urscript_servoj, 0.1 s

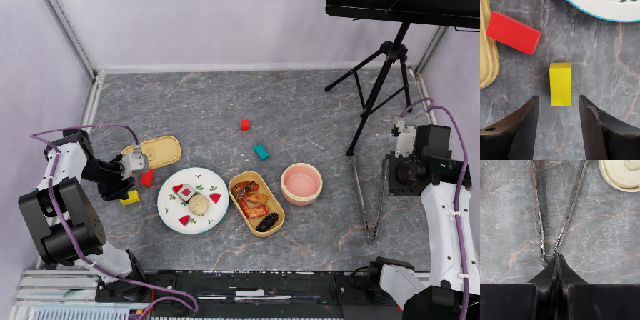R joints -12 60 56 -59 -5 -10, 215 -335 157, 47 0 -88, 0 -100 0, 0. L joints 23 90 58 -60 28 95, 253 360 65, 16 -44 -88, -95 -32 -1, 40. Camera -169 7 969, 49 3 -87, 1 -100 -3
servoj([-0.2031, 1.0404, 0.9760, -1.0287, -0.0880, -0.1720]) # right
rq_move(255) # right
servoj([0.4063, 1.5636, 1.0147, -1.0537, 0.4873, 1.6628]) # left
rq_move(134) # left

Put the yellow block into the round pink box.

servoj([0.4060, 1.5872, 0.9570, -0.9711, 0.4795, 1.6523]) # left
